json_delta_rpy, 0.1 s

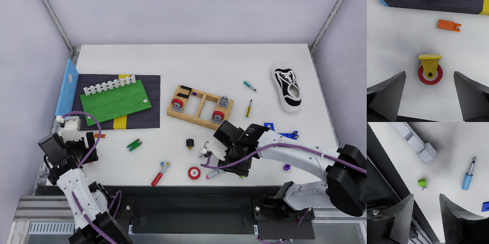R 130 -165 59, 5 11 -99, 96 -27 2, 40. L 188 393 68, 74 11 -67, 15 -99 0, 74. Camera -181 12 955, 48 2 -88, 1 -100 -2

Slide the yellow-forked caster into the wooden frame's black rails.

{"right": {"grip": 0.46}}
